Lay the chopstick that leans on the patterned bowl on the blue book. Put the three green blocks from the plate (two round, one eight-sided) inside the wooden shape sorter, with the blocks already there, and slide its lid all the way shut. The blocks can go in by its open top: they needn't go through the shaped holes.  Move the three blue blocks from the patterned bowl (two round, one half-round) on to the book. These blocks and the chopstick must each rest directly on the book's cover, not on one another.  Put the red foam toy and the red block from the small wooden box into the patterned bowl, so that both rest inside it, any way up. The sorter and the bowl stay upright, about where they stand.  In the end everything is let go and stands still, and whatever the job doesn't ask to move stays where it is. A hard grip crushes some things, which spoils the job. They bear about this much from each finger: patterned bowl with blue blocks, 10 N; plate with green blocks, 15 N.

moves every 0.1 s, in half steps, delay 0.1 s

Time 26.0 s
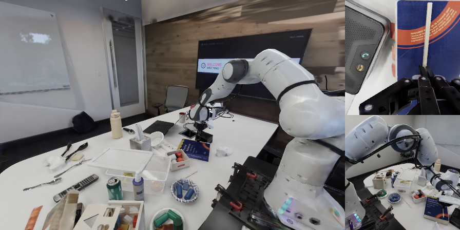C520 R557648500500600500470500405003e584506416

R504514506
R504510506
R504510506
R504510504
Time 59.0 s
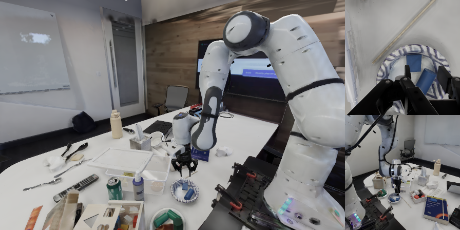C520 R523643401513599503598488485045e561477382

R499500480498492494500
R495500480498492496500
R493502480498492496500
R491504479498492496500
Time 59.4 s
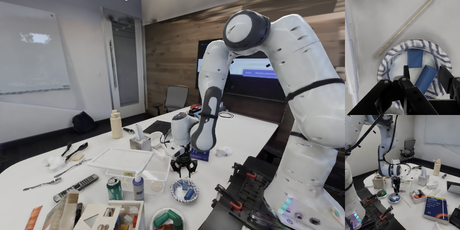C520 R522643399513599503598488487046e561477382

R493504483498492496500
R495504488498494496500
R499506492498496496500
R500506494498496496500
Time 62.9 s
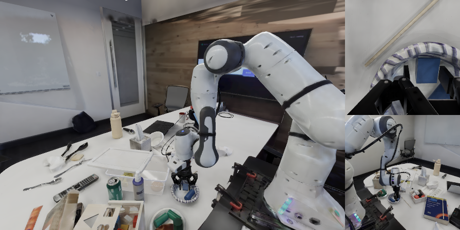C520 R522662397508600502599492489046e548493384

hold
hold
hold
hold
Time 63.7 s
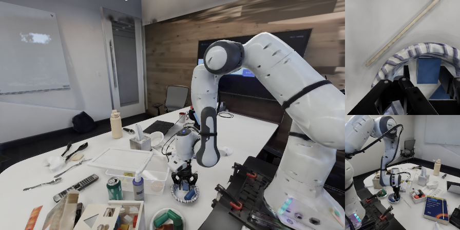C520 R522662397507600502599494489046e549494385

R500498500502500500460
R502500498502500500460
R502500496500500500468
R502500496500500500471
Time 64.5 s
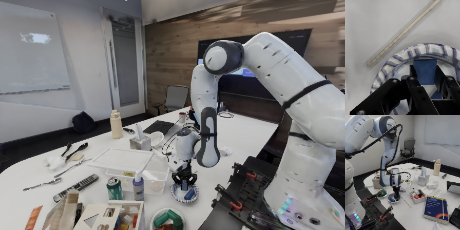C520 R522662398506600503599494489029e548494384

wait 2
R508480495498500498490
R515460491496500496490
R516424497496502496490
R516390507496504496490
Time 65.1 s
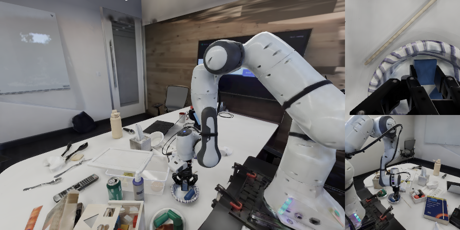C520 R523661396506600502599494489029e549492384

R521384540498506496490
R530392566500506496490
R539410583500508496490
R536436565498506496490
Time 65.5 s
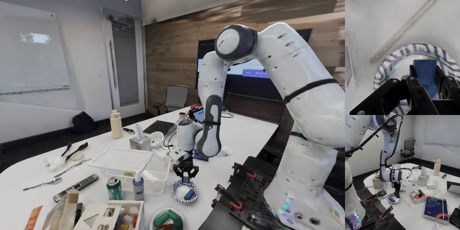C520 R525648403506600502599494484029e560483387

R534454562496506496490
R532466566496506496490
R531470576496506496490
R524474568496504496490
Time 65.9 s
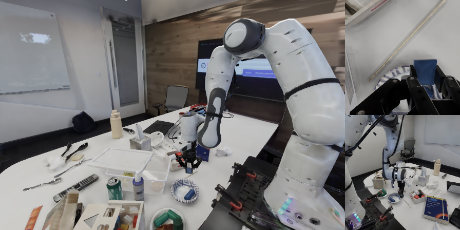C520 R529644412507600501598494480029e567479391

R521476576496504496490
R521480580496504496490
R522480590496504496490
R517484573496504496490
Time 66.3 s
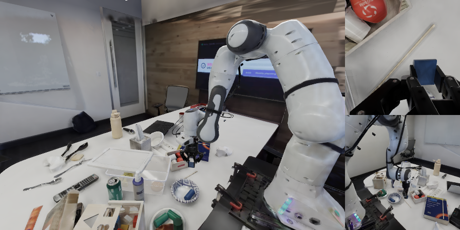C520 R534643423507600501597493477029e573479394

R517488577496504498490
R517494579494504498490
R518498587494506498490
R513502573494504498490
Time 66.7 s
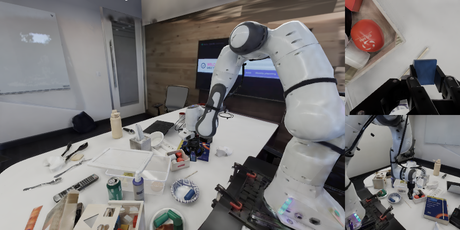C520 R538641434508600501596492474029e577479397

R513506575494504500490
R513508577492504499490
R516508587492506499490
R511506573492504499490
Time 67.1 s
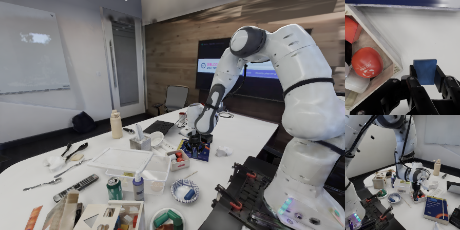C520 R542642447509600501595492471029e581482402

R511506577492504499490
R511508579492504499490
R512508589492506501490
R509508573492504501490
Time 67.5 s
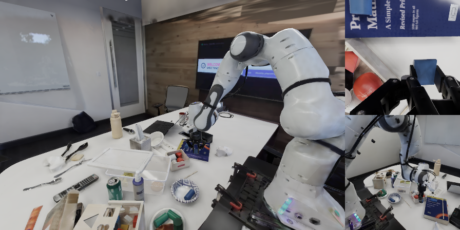C520 R545643457510600501594491468029e583485405

R511510577492504501490
R509510575492504501490
R507508577492506501490
R504506566492504503490
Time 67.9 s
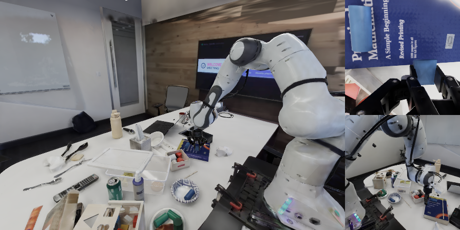C520 R549644468510599501593490466029e586489409

R498512556494504504490
R493518544494502504490
R492520536494502504490
R490518529494500504490
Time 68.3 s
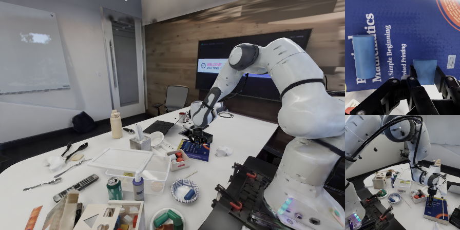C520 R551646476510599501593491464029e587494412

R492514524494500504490
R493512520494500504490
R493512516494500504490
R493514512494500504490
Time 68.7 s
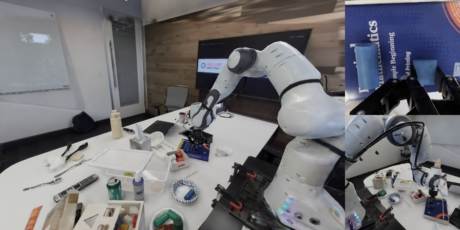C520 R550649478510600502593492463029e587497413

R493514512494500504490
R493512512494500504490
R493506512496498504490
R493500512
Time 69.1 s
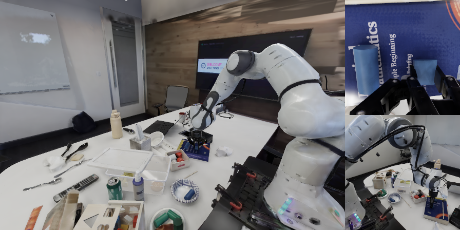C520 R550651479510600501593491463029e586499414

R495496510
R495496510
R495496510
R495498508
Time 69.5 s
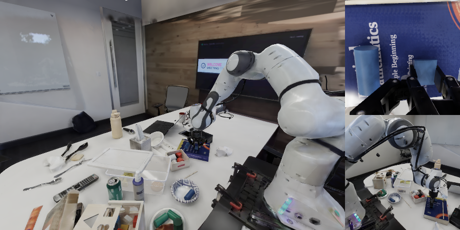C520 R550651479509600501593492464029e586500415

R496498504
R496500500
R496500496
R496498496
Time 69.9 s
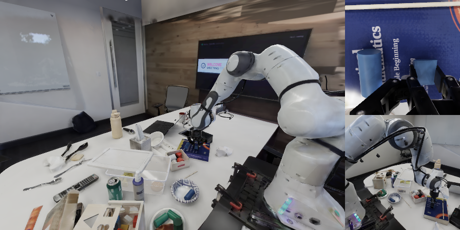C520 R550651480508600500593493464029e587500415

R498498496
hold
hold
hold
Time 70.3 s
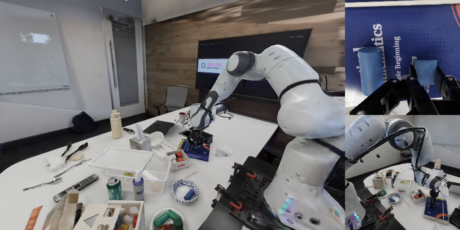C520 R549651480508600499593492464029e587500415

hold
R502498500500502500514
R502498500500502500514
R500498500500500498514
R500498500500500498506
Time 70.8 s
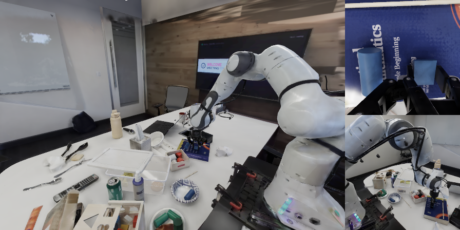C520 R550651480508600499593492464040e587500415

hold
hold
hold
hold
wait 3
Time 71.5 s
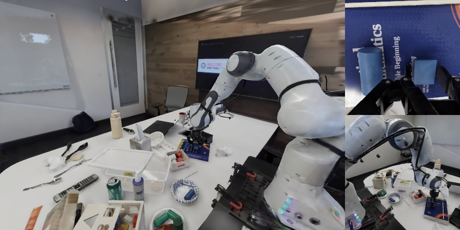C520 R549651480508600499593492464043e587500415

R505480492498500498500
R509460485496502498500
R501444460494504494500
R490432433495506492500
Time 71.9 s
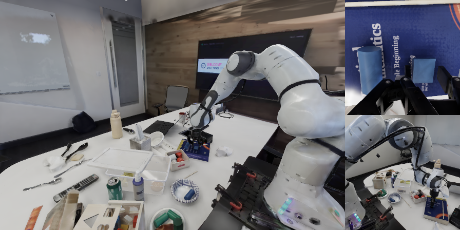C520 R550650480510600498593490464043e586499414

R480442406495508492500
R477458388495508490500
R478472382497510490500
R488482405497508492500
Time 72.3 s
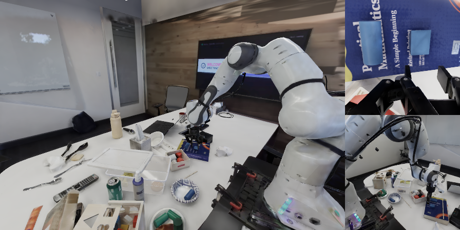C520 R544643468514599495591485462043e583492410

R494486411499508492500
R498486414499508492500
R496488406499508490500
R499486424501506492500
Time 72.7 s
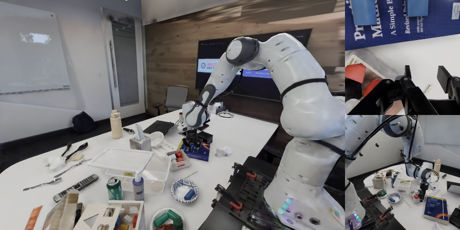C520 R541643457517598493589481460043e580489406

R497486420501506492500
R496486418501508490500
R494486409499508490500
R497488426501506492500
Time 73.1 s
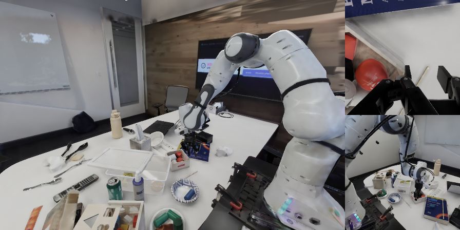C520 R538643445521597491587477457043e576486403

R493488423499506492500
R493488419499508492500
R490488409499508492500
R491488423498508494500
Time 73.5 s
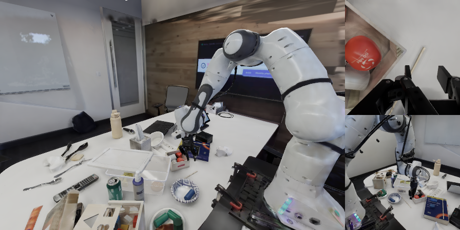C520 R535644434525596489585473456043e572485399

R489488419498508494500
R488488415499508492500
R484488405497508492500
R487488421498508494500
